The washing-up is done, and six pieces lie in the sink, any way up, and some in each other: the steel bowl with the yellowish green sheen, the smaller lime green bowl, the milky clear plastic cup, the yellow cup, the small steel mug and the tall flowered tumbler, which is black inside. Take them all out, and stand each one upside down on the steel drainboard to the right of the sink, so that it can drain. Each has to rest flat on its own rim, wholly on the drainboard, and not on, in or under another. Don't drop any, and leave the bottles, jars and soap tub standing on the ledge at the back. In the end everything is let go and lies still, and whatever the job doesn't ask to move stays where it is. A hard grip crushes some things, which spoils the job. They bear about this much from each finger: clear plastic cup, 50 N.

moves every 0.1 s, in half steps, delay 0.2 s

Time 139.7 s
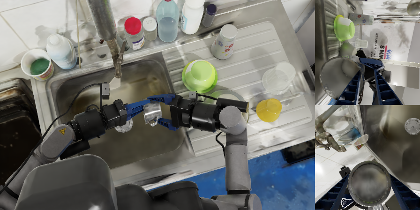C575 R492784325410536527514580441080e553749243 L492771326589516543511402514027e391754244

L499504498
L490502495
L485498492
L466494484
L452490478
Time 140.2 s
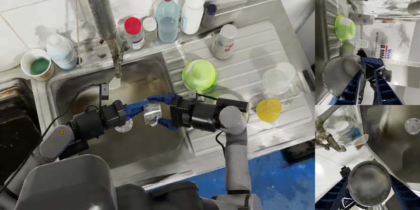C575 R492784325410536527514580441080e553749244 L491772325589517542512402514027e389754243

R516500510501498492490 L441490474
R534500518504498483490 L441488471
R569500538508496467490 L452492478
R595500550511492454490 L466494484
R615498565514494446490 L484496493
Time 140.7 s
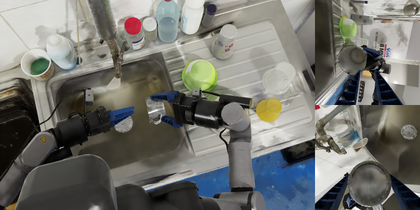C575 R497784328414543526522579443080e556746246 L478769319589517542512402514027e380753236

R622500570513498441490 L493498498
R623502574513504441490
R623504577513508444490
R622508575513510444490e511464538
R622508575513510444490e504470539
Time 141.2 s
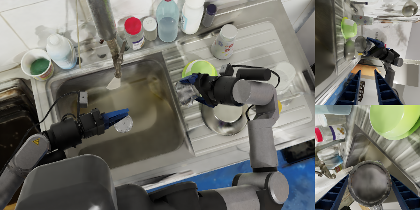C575 R527785344444576532559564451080e566732258 L475769317589517542512402514027e377752234

R616514572512508446490
R618522568513508444490
R617538561512506443490
R616550554511506441490
R601556545509504445490
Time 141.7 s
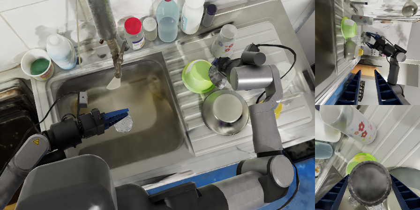C575 R560790363492589545581532451080e567726267 L475769317589517542512402514027e377752234

R582560538508502454490
R553558526504502471490
R530554514501502483490
R512536508502502493490
R501524502
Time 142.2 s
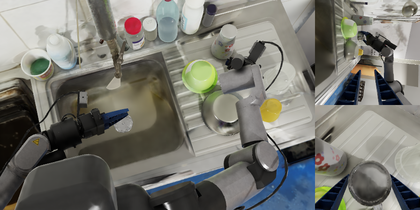C575 R581804372527582550586503450080e560730273 L475769317589517542512402514027e377752234

R500508503
hold
hold
hold
hold
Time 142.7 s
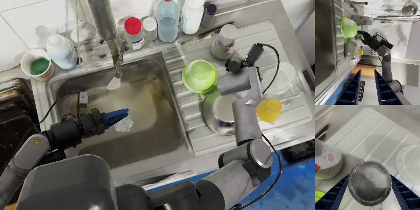C575 R583809373529581551586501449080e557732275 L475769317589517542512402514027e377752234

hold
R501506502
R501512502
R499514498
R499512498
R497510497497500500522
R498508494497500500522
R498508494498500501518
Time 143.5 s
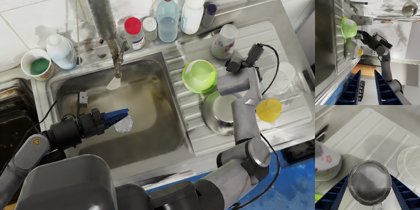C575 R583810374530580551586500449081e556733276 L475769317589517542512402514027e377752234

R500504497
hold
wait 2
R495490491
R493478485
R488456476
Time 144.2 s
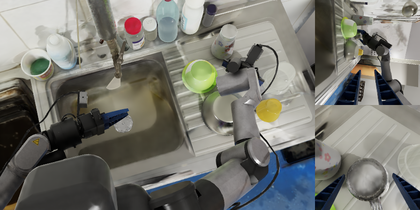C575 R582811373530581551586501449100e557733275 L475769317589517542512402514027e377752234

R483440465
R483430465
R484426466
R489438478
R494454487
